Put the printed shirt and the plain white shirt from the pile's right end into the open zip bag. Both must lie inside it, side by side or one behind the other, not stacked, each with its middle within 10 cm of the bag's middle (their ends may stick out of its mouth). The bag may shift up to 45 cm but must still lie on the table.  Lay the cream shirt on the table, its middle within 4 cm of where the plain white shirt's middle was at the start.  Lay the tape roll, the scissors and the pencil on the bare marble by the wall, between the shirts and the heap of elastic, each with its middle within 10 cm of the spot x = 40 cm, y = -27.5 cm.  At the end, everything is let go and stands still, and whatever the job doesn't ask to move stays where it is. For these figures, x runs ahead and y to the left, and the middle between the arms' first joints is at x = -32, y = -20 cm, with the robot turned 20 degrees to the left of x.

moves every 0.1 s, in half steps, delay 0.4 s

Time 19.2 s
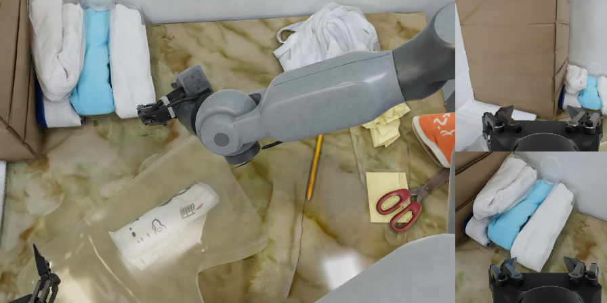C569 R463738374454573550579508561080e577641341 L412713292462526589592501539089e478695145

R469514489497532499500
R473512490498526501500
R477510493498522501500
R481512494499522498500
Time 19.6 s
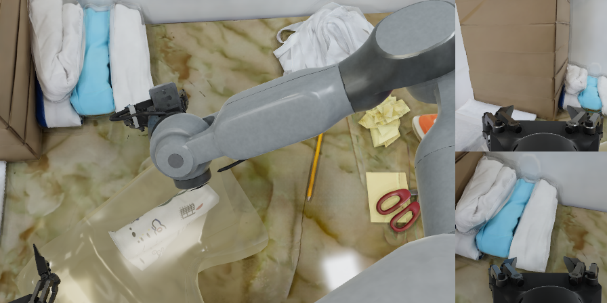C569 R460741373470574561593507537080e562647342 L412713292462526589592501539089e478695145

R482510496499522498500
R480510492498522501500
R485508494498516501500
R490506495500506500500e473490496
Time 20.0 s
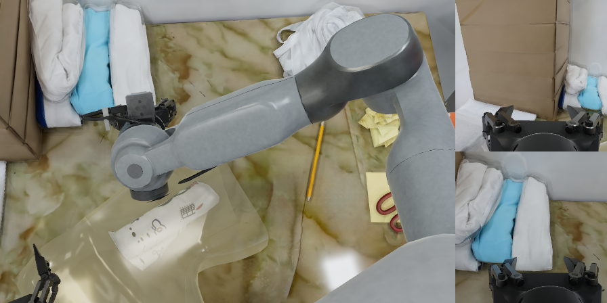C569 R456743372483574565598506518080e549652340 L412713292462526589592501539089e478695145

R495502497e485486501
R497496503
R497498503
hold
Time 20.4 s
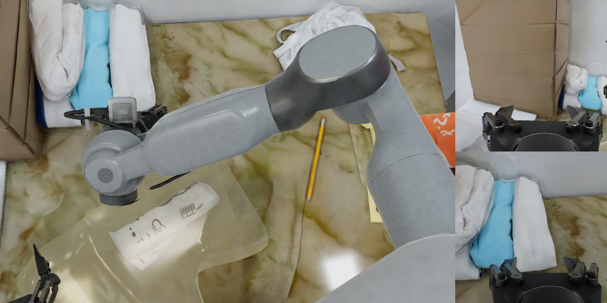C569 R454745371492575566600506506080e540654338 L412713292462526589592501539089e478695145

hold
hold
hold
hold
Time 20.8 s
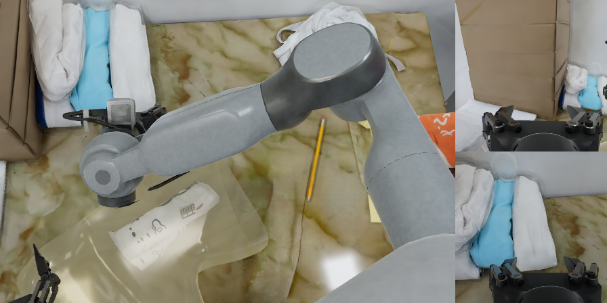C569 R453744372492574566600505506080e539653338 L412713292462526589592501539089e478695145

hold
R497522518
R496544537
R504556543
R504552537
R503532520
R501522515
R498520513
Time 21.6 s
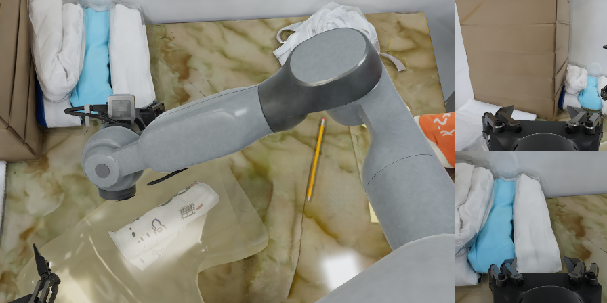C569 R452749376491574567600506506080e538655337 L412713292462526589592501539089e478695145

R501514508500498500460
R503506501498498501460
R502502499499498498460
R502502499499500498460
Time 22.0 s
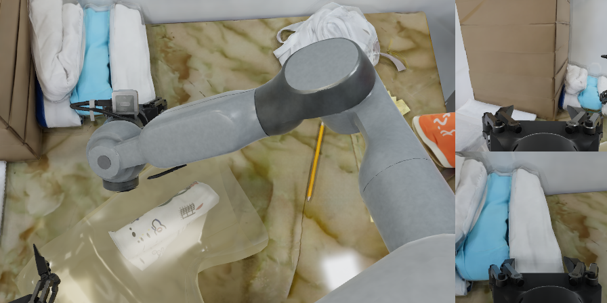C569 R452756381492574567600506506080e537658336 L412713292462526589592501539089e478695145

R502502499499500498460
R502502499500500500460
R513476483
R527450468
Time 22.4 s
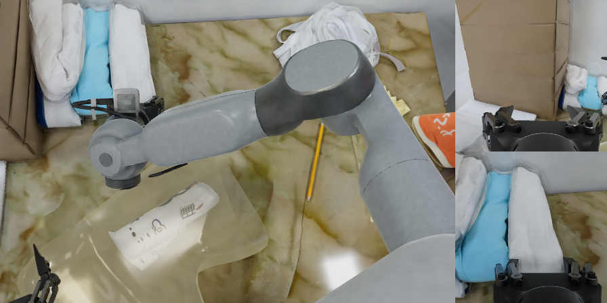C569 R452757382491574566600506507067e537658336 L412713292462526589592501539089e478695145

R515456480
R501476502e503478509
R498492507e497486503
R495492504
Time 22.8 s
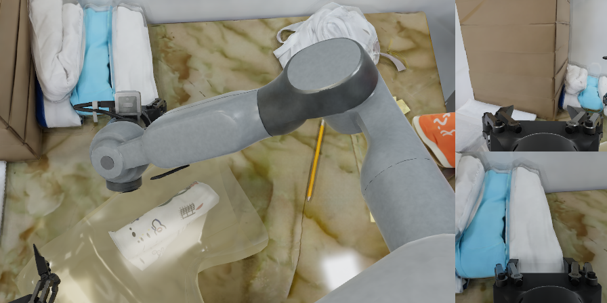C569 R454755379492575566600505506067e538657336 L412713292462526589592501539089e478695145

R492492503
R494494502
R496494501
R496496501
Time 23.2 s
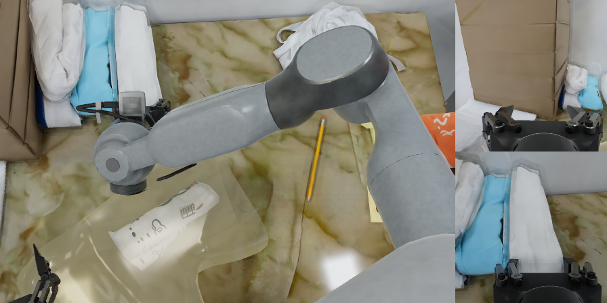C569 R456751378492575566600505506067e541654338 L412713292462526589592501539089e478695145

hold
hold
hold
hold
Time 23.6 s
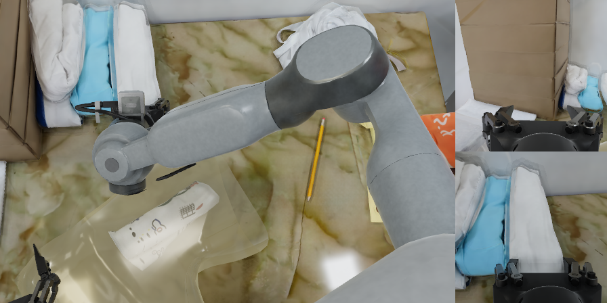C569 R455751378491575566600506506067e541654338 L412713292462526589592501539089e478695145

R515492501497492497490
R528484503494482494490
R553476512489476491490
R566472514488472489490
R573468518488472489490
R573470516488470489490
